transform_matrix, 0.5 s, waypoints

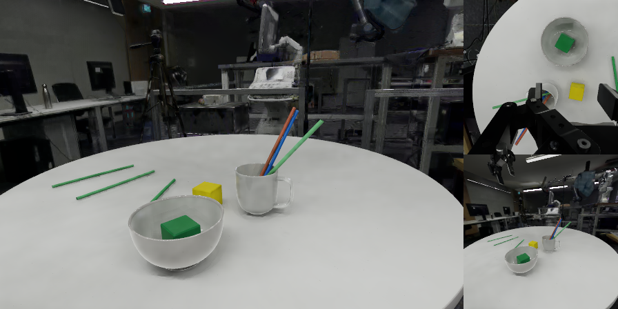R 416 -126 408, -4 -30 -95, -1 95 -30, 65. Camera 57 -455 300, 86 43 -28, 44 -90 -4
matrix: -0.999 -0.008 -0.038 0.416 0.004 0.954 -0.299 -0.126 0.039 -0.299 -0.954 0.408; gripper: 0.065

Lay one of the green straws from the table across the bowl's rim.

matrix: -0.992 0.120 -0.047 0.488 0.127 0.975 -0.184 0.030 0.024 -0.189 -0.982 0.272; gripper: 0.030
